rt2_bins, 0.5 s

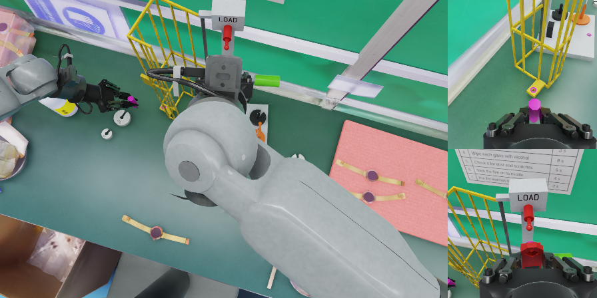R 569 -61 456, 67 15 -73, 22 -98 0, 30. L 569 226 100, 30 -57 -77, -88 -47 0, 17. Camera 295 -137 997, 23 7 -97, 28 -96 0

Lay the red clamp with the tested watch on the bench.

0 97 126 118 134 120 144 255 128 128 128 128 128 128 255
